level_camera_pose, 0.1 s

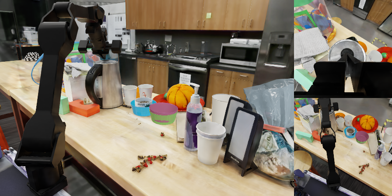R -204 116 926, 4 72 69, 100 0 -5, 0. Camera 357, 0 33 94, 100 0 0
R449529482504572569600500495000

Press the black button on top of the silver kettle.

R449531482504572569600500495003
